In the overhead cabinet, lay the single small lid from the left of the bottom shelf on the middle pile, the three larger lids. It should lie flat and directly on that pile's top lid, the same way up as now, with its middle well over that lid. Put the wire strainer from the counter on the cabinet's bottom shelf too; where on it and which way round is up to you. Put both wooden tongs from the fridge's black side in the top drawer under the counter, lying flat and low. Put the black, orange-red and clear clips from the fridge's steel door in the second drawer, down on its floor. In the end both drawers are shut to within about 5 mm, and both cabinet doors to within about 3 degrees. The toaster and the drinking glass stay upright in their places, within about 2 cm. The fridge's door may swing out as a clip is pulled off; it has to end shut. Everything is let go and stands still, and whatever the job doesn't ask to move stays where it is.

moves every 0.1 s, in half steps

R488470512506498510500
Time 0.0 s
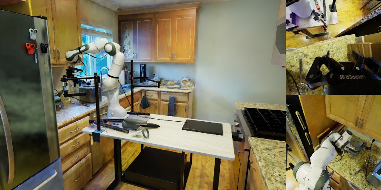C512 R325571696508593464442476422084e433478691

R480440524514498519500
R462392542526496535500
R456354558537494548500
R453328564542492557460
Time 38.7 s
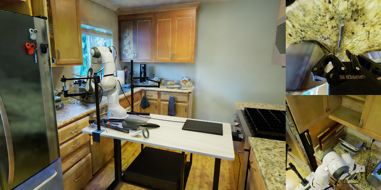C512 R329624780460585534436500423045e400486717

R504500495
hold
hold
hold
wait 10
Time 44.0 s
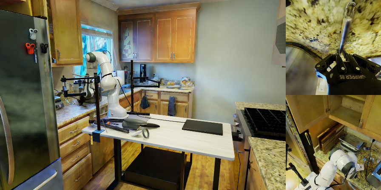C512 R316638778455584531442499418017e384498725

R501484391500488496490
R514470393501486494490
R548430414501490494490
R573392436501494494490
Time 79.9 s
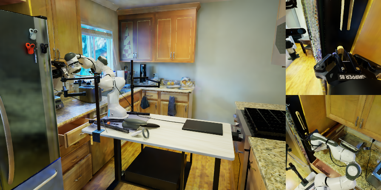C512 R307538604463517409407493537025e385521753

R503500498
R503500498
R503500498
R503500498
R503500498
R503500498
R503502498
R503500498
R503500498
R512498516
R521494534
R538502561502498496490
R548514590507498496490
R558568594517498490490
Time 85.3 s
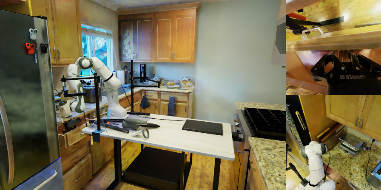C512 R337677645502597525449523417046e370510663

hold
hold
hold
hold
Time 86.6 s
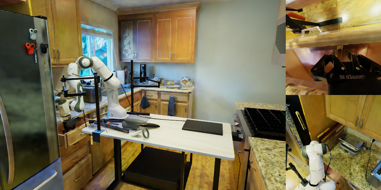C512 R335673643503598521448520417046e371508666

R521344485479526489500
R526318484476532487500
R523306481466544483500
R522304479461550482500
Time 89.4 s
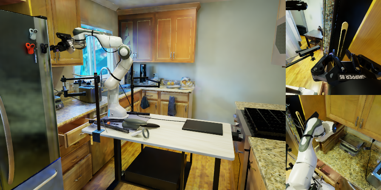C512 R320483622469529410405485528046e458484688

R491376485472514496500
R491398485475510494500
R493420485480508494500
R494432483482506494500
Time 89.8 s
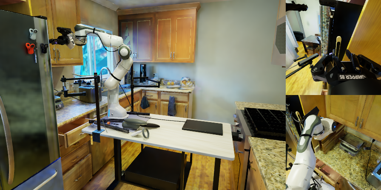C512 R319470622463521409407487534046e459485688

R497452483487504494500
R498466482489502493500
R499478484490500492500
R498482485491500494500
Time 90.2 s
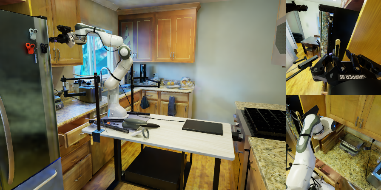C512 R319467622462520409408487536046e459485687

R498482485491500494500
R498482485491500494500
R497486488494500494500
R498492492
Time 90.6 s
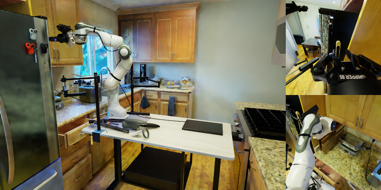C512 R319465620463518409407490536046e459485687

R495496496
R494498499
hold
hold
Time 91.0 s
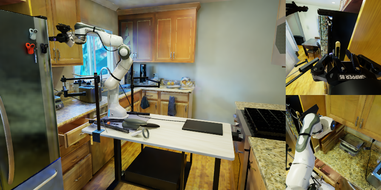C512 R318465620463518409407491536046e458484687

hold
hold
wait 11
R497504480
R491508459
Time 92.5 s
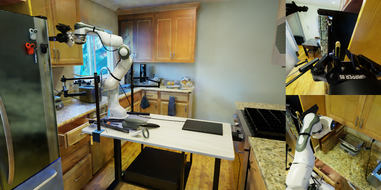C512 R318465619463518409407491536046e458484687

R483510438
R473510425
R468508428
R466504437
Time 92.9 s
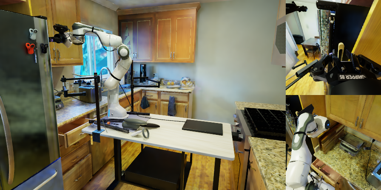C512 R317467609463519409407491536046e456484685

R467502450
R470498459
R477496474
R483494484
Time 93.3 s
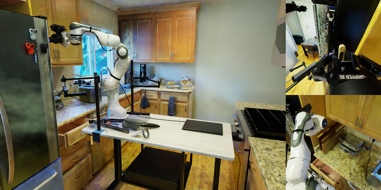C512 R314468603463519409407491536046e452482685

R488492491
R490492495
R492494495497500502460
R492496495497500502460
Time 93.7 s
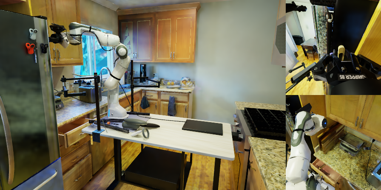C512 R313468603463518409407491536037e451482685

R495498496498498501460
R498500497498498501467
R501500497500498500475
R501500497500498500475
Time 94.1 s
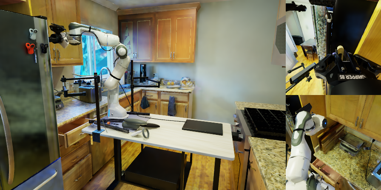C512 R312468603462517409407491536025e451482685

R501500497500498500475
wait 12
R510496517
R519492535
R533510564507500493490
R543532593515500486490
R538594589534504472490
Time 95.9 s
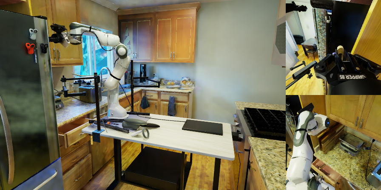C512 R313468609464521409407491535025e451482686

R532648572549506458490
R521688550562508448490
R512706539569510444490
R506708536569510444490
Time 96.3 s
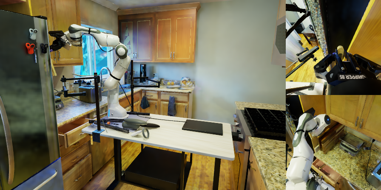C512 R315492615470553420407501536025e451482684

R501708537569510444490
R504702540565508449490
R507694542562508452490
R517688546558506457490
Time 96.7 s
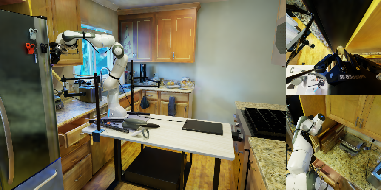C512 R315520618483578439408510539025e444481681

R525684548554504462490
R534684552552502466490
R542690557549500470490
R549690561547500473490
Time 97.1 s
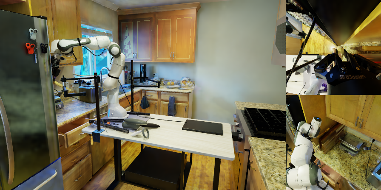C512 R319550621500592462410516540025e434480680

R550690563546500479490
R553690564543498483490
R557688566541496487490
R561688566539494488490
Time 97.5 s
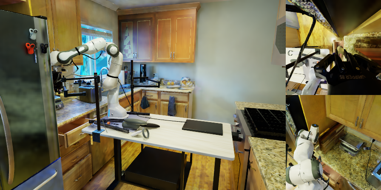C512 R326577626510597479409518538025e428479679

R563686569538494489490
R565684571537492491490
R565684571535490492490
R565684571532488495490
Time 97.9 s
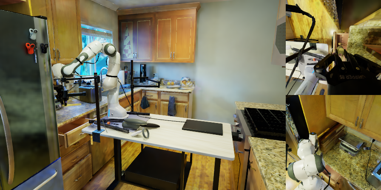C512 R335603632515599495408516535025e419480681

R565684571527486495490
R562684570521482496490
R562684570518480498490
R555676567508474502490
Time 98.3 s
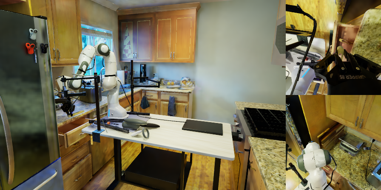C512 R342629639514599507404511525025e403482686

R550668566499468506490
R534632563480460513490
R521596560467452518490
R508564563466442521490
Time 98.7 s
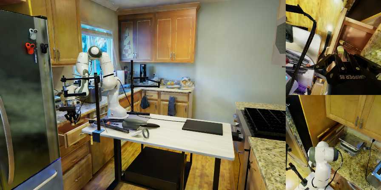C512 R344648645505600498400505504025e385489693

R499544567469432522490
R502540564486424516490
R505544558502418511490
R509550549519418505490
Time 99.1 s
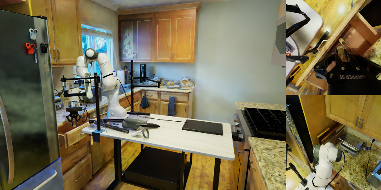C512 R343655653500599490406496467025e379494698

R507554538532418502490
R502558534540422501490
R498562539545424501490
R494562539541432498490
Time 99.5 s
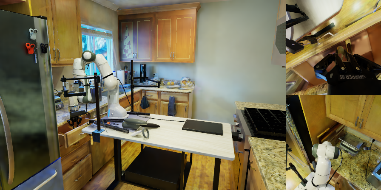C512 R344663655500600506425504434025e373499691

R491564543537440496490
R490562541531452493490
R489560540525462492490
R489554535520470490490
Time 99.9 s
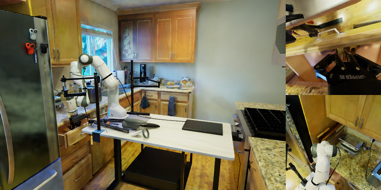C512 R344671657501598518441515421025e367505686

R489546532516476492490
R491530531511484495490
R493514530511490498490
R494504529507492500521
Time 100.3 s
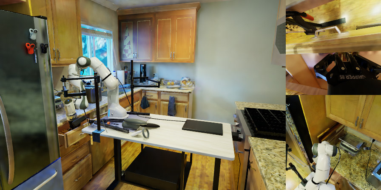C512 R343678657504598521448520417025e363511685

R494496529508494502521
R497494530508494502521
R497492530508496502513
R497492525506496501505
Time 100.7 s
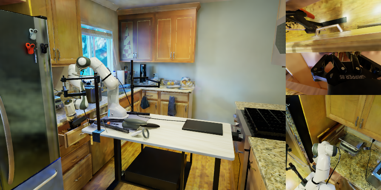C512 R343678658504597523449521417046e362511685

R497492518
R498490513
R500490507
R500490504
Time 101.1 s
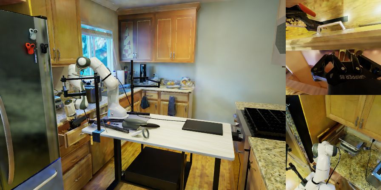C512 R343678661503597524450522416046e362511685

R501490502
R504492502
R506494501
R507498500
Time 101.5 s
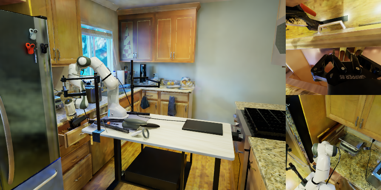C512 R342677661503597524450522416046e363510685

R504500500
hold
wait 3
R502482492
R504462488
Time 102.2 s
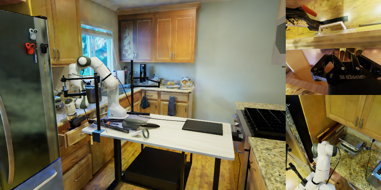C512 R343677661503597524450522416046e364509685

R510428478500500500500
R514400473502498499500
R515376460503494498500
R517364452503490498500
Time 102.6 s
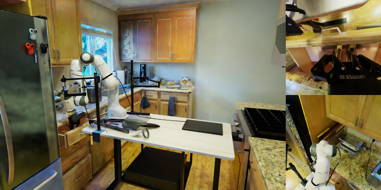C512 R344665655503597524451522416046e371501686

R522364433505484497500
R526370420507482496500
R542402397509478495464
R556430377509474495464
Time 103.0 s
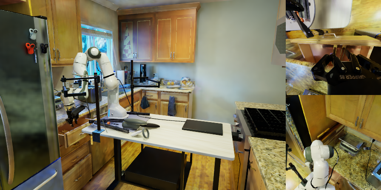C512 R348648642502596527460526412037e385491682

R563480370510474496468
R563518365508476498477
R543566391507488500487
R525608419507498503500
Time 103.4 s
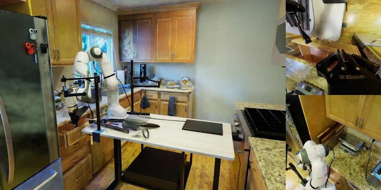C512 R358647626497595532472530409010e386492674

R496628451507506507500
R478634471507510512500
R457608484506510517500
R446580489505510520500
